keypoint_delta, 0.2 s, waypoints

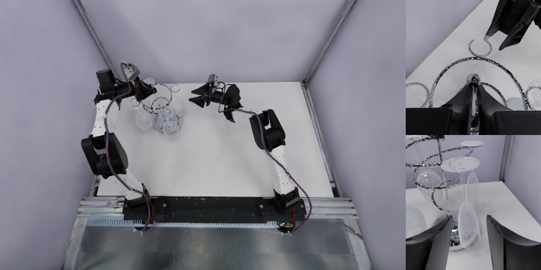R -70 767 655, -96 -20 19, 19 -1 98, 46. L -239 684 623, 85 17 49, 50 -2 -87, 5. Camera 962, -2 87 49, 100 3 0

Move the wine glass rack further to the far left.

R494498501501499499496501491 L499509501495507508499508498
